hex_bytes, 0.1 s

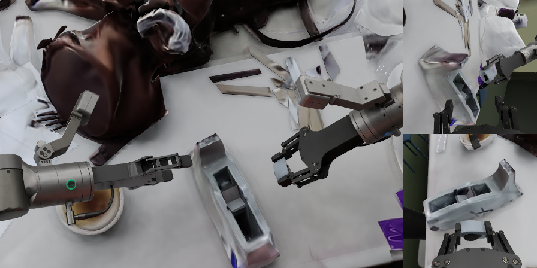R 133 777 246, -74 61 -28, -11 30 95, 38. L -42 752 238, 87 43 25, 43 -90 3, 68. Camera 883, 0 93 37, 100 0 0

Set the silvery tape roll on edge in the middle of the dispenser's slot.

84B7D885485B8BB7B2FFF80080080080080080011B
